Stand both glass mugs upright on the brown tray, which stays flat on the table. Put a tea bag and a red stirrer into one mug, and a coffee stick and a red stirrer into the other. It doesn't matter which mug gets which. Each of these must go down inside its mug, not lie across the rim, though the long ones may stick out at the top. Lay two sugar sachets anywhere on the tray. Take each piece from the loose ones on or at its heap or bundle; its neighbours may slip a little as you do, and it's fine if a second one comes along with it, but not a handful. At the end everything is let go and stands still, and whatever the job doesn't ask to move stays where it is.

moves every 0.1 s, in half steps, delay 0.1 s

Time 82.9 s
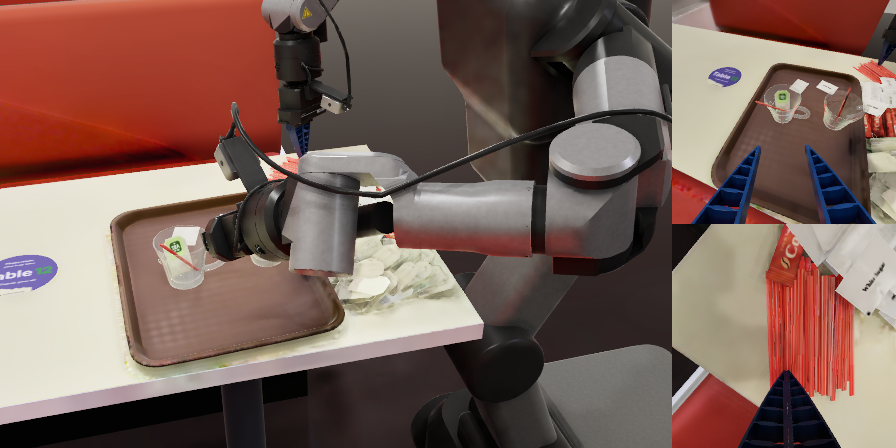C532 R481683597506598483450488414000e521574640 L462644469451553569581499559047e559595409

R477500513
R485494508500500500514
R493488502500500500510
R485480506501498490527
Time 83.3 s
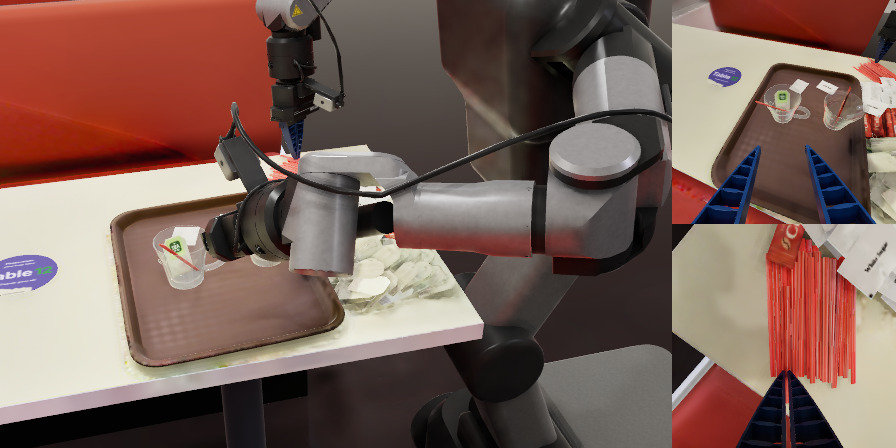C532 R479682599506598483449489415010e519577640 L462644469451553569581499559047e559595409

R473476510501498477519
R462482506500500481521
R468490502499500489511
R480494502498500493506
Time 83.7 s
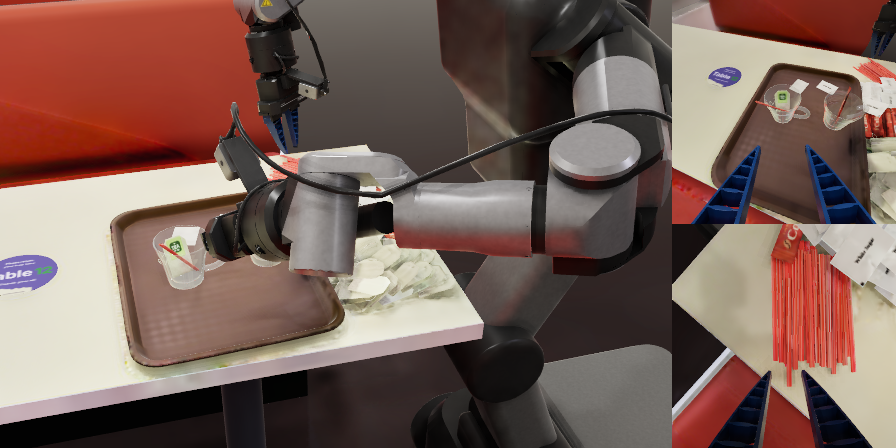C532 R475679602520597485450497414038e515582637 L462644469451553569581499559047e559595409

R485496501500500494500
R484496503500500494500
R484496503500500494500
R486496504500500494500
